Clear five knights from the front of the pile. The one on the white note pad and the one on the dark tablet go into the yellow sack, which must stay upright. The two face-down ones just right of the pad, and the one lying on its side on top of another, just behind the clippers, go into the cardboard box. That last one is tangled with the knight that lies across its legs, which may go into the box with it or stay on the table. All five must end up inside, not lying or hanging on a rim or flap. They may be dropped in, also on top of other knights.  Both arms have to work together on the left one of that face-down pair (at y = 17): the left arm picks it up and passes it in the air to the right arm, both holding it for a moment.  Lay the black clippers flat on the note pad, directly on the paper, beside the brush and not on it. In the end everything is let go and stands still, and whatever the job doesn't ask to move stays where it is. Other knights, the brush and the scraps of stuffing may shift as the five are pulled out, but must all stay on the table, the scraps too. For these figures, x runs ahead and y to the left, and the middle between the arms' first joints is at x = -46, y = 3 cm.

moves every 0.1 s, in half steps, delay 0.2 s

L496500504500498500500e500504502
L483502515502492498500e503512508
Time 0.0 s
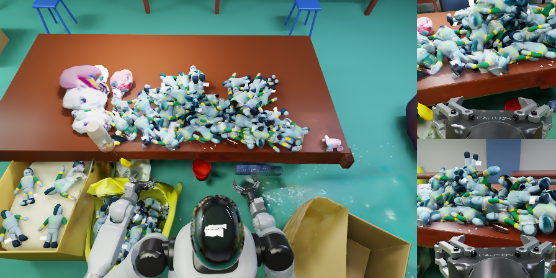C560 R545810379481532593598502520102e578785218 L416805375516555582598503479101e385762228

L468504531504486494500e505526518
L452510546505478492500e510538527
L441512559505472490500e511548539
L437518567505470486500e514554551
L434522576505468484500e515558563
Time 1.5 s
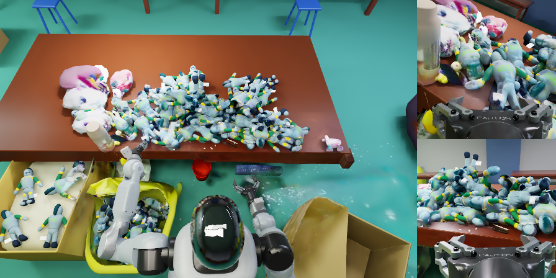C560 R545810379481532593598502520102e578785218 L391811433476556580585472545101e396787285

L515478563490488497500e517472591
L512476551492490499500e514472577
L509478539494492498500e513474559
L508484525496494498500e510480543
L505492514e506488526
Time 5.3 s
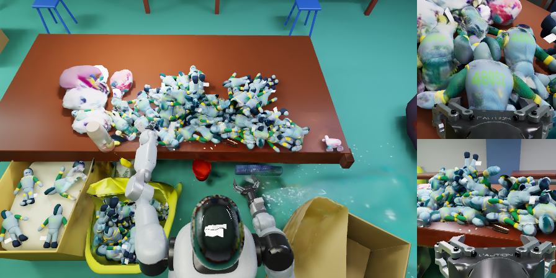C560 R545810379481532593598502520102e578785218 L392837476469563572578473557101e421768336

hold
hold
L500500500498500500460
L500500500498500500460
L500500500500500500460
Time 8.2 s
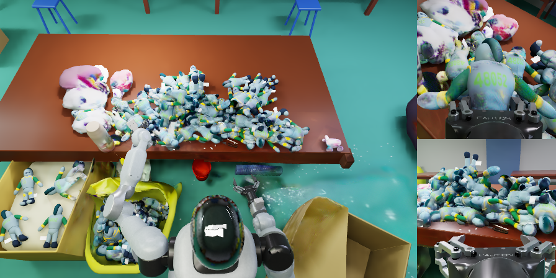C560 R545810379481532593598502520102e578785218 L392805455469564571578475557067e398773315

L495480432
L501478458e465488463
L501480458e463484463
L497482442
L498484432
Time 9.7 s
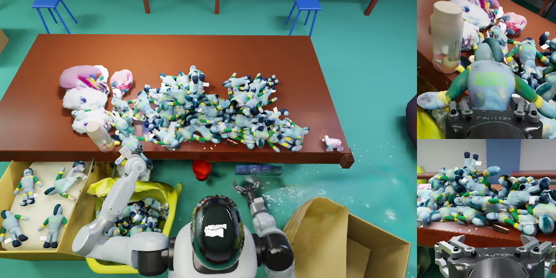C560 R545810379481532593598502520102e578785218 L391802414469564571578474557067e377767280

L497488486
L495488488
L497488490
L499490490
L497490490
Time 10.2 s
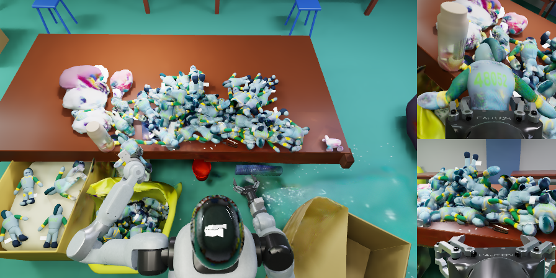C560 R545810379481532593598502520102e578785218 L391801410469564571578474557067e375765276

L498490496
L498490502
L498490502
L496490502
L498494502
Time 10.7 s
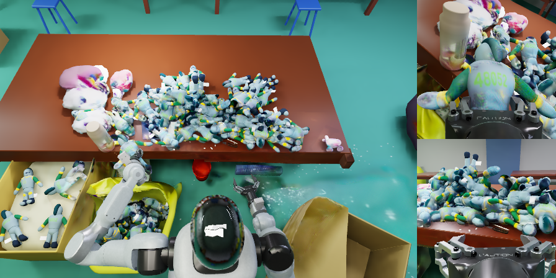C560 R545810379481532593598502520102e578785218 L391801408469563571578474557067e374763274

hold
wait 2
L500516500498500498490e500502500
L503566492494502495490e502504494
L504636476485504489490e503506484
L502698450479506486490e504510478
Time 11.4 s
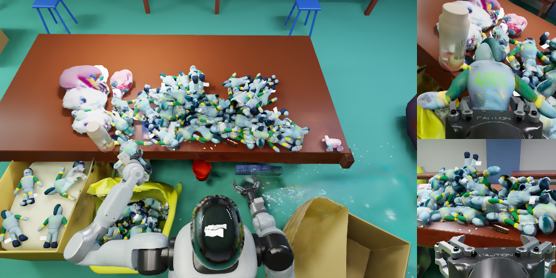C560 R545810379481532593598502520102e578785218 L391802408470563571578473556067e374763274

L498732422477504484490e506512469
L493750390475504484490e505512467
L489746362475504486490e505510465
L479730337475504488490e505508465
L478700331477504490490e505506467
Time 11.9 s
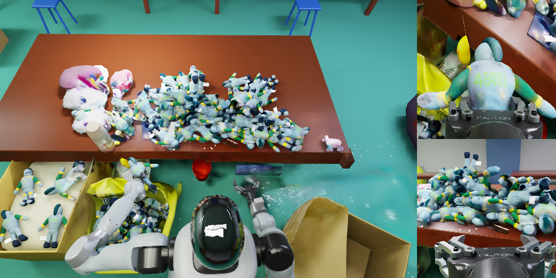C560 R545810379481532593598502520102e578785218 L393854391485578561578471556067e375765267

L475662339481502493490e506506473
L479616369486502495490e504504478
L485568415490502499490e503502486
L491526467e502502496
L497508492
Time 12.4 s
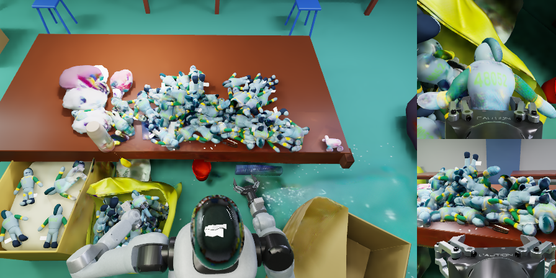C560 R545810379481532593598502520102e578785218 L390895356493587549578474557067e376766260

L500504496
L500504496
L500504496
L500504496
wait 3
L500500500500500500523
L500500500500500500522
L500500500500500500519
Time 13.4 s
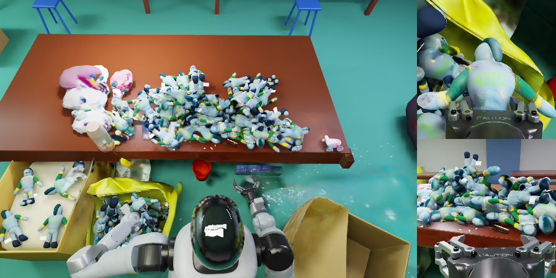C560 R545810379481532593598502520102e578785218 L389897353493587548578474557068e376766260

L500500500500500500506
hold
hold
hold
hold
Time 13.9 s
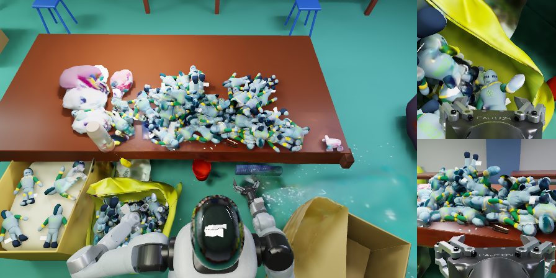C560 R545810379481532593598502520102e578785218 L389897353493587548578474557087e376766260

hold
hold
hold
hold
L501496508e500502504
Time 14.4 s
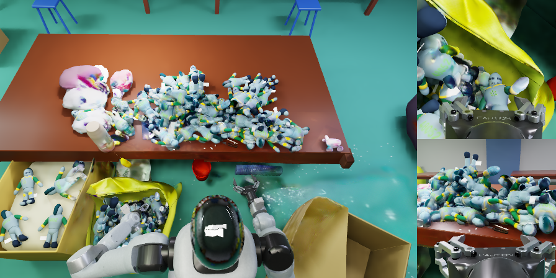C560 R545810379481532593598502520102e578785218 L389897353493587548578474557087e376766260

L501488534502494500500e501506514
L504472570504488502500e504510530
L506454600508484501500e506514544
L516438621508480499500e507512556
L521422633508478497500e508510570
L532404644508478497500e508504580
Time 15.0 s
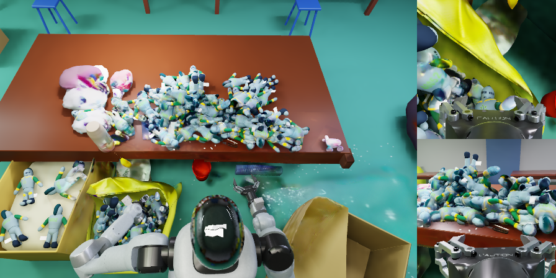C560 R545810379481532593598502520102e578785218 L389888371486586550571473566087e378768269

L535392640506478496500e509498588
L549378634504480494500e509490592
L550368620502480494500e510478594
L559358610501482492500e512468593
L559358588499486492500e511460585
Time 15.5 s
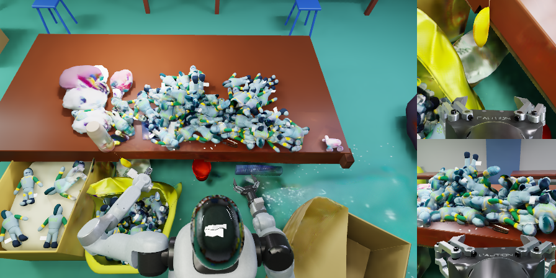C560 R545810379481532593598502520102e578785218 L396863403479585549555469577087e380767288

L560362569497490492500e510454577
L556372552495492492500e510452569
L549384538496494494500e509454559
L540404523e508458546
L531428512498498498500e505468532
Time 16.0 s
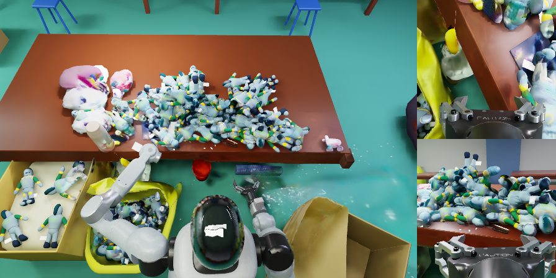C560 R545810379481532593598502520102e578785218 L409828422479587544543468585087e382757309

L520460504e504480520
L510484503e503492510
L504498498
L504500498
L504500498
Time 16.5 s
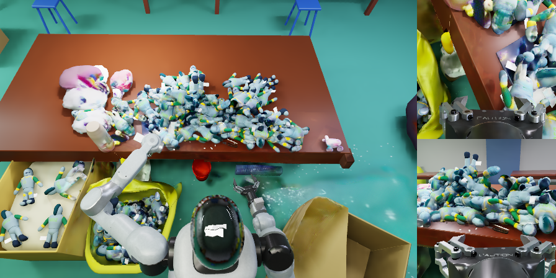C560 R545810379481532593598502520102e578785218 L414815424479588542541469586087e383751315

hold
hold
hold
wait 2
L499518518498500500467
L499536536498500500467
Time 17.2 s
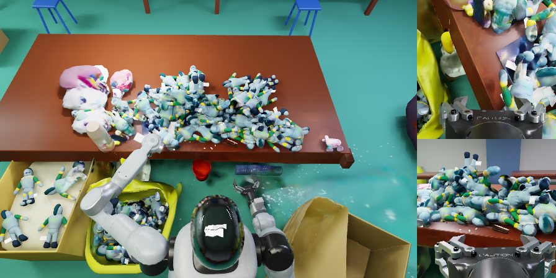C560 R545810379481532593598502520102e578785218 L415815424479588542541469586087e384752316

L494546549500500500475
L488548551500498500492
L488546545
L490548545e531504534
L488546545e533502533
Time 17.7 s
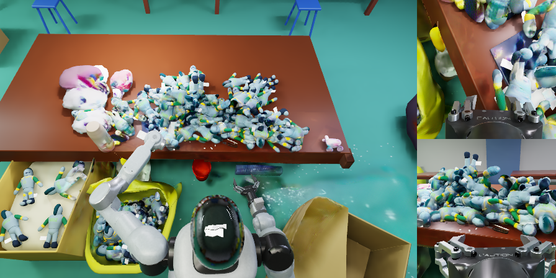C560 R545810379481532593598502520102e578785218 L416826435480589542541469586055e391755322

L487544539
L488528523
L487522517
L487524517
L489526515
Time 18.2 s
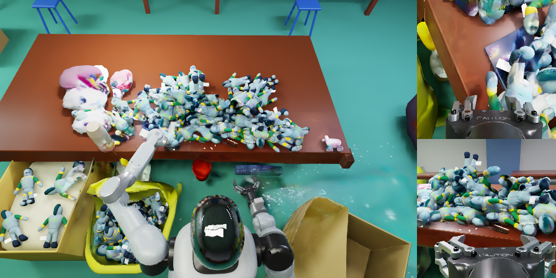C560 R545810379481532593598502520102e578785218 L414835443480589542541469586055e398756329

L489522511
L491518509
L493514509
L495514506
L495514508
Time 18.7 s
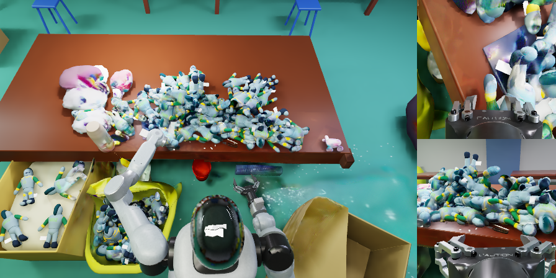C560 R545810379481532593598502520102e578785218 L413840446480589542541469586055e401758331

L493514509
L492510505
L494504502
L496502502
hold
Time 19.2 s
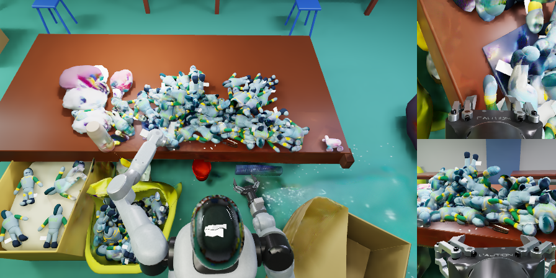C560 R545810379481532593598502520102e578785218 L412843447480589541541469586055e403758332

hold
hold
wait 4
L500500500500500500460
L500500500500500500460
L500500500500500500460
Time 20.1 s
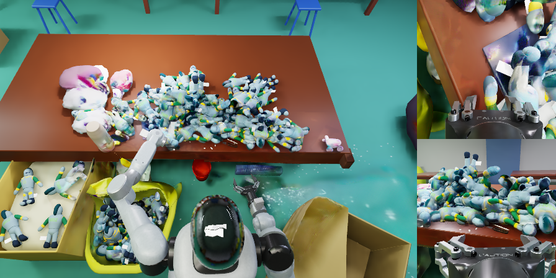C560 R545810379481532593598502520102e578785218 L412843448480589541541469586049e403759332

L500500500500500500474
L502498500500502500479
L502498500500502500481
L502500500500500500481
L502500500500500500481
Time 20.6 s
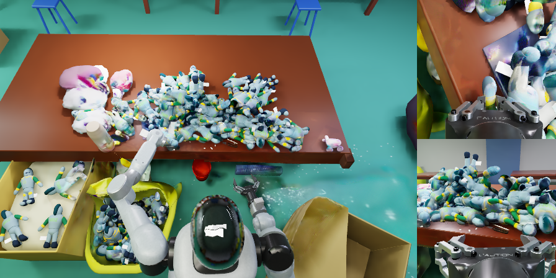C560 R545810379481532593598502520102e578785218 L412843448480589541541469586020e403758332

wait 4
L500490500
L498482498
L493476491
L489474485
L482462475
L481454469
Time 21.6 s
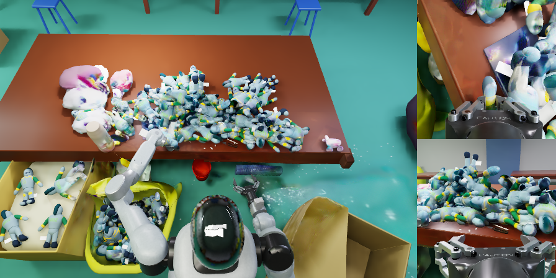C560 R545810379481532593598502520102e578785218 L412840446480589541542470586019e400757330

L479434466
L483420463
L484410451
L487414435
L490438431
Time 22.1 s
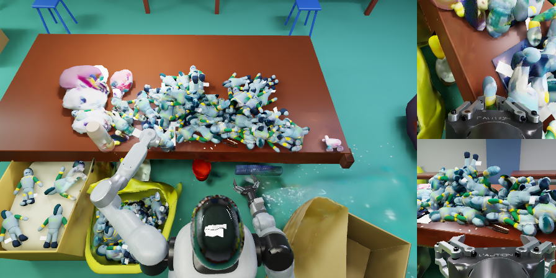C560 R545810379481532593598502520102e578785218 L406823435480589541541470586019e388751320

L495458436
L495472432
L494480456
L496486454
L495490438e468472452
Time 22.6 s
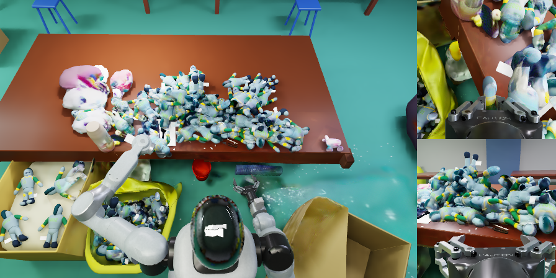C560 R545810379481532593598502520102e578785218 L404812419480589541542470586019e376745307

L489488433e468468446
L494490452
L497494460
L495496464
L493496468
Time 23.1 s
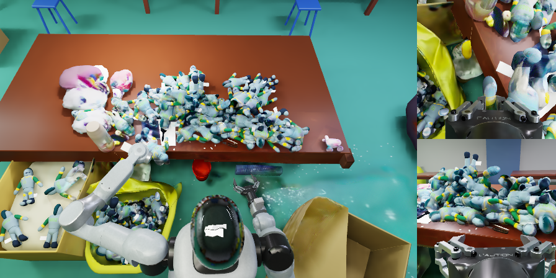C560 R545810379481532593598502520102e578785218 L404810405480589541542470586019e371740298

L494496474
L494496480
L495496484
L495496486
L493496487
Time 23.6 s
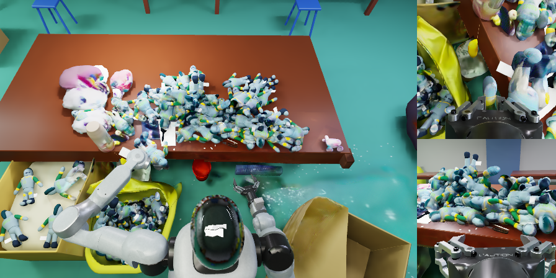C560 R545810379481532593598502520102e578785218 L403809399480589541542470586019e369738292

L493496487
L495496488
L496498494
L496498498
L494498500
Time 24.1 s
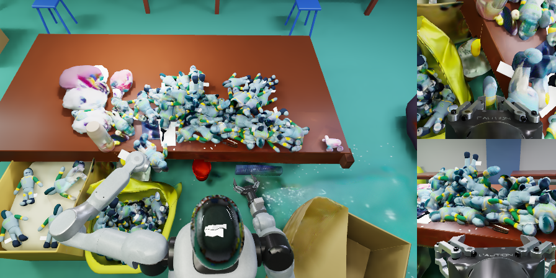C560 R545810379481532593598502520102e578785218 L403809396480589541542470586019e368737290

L494498500
L494500500
L494500500
L496500500
L496498502
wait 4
L498508500e500500498
L494528498e500504496
L488560495502498500490e500508494
L477588490502496500490e501512492
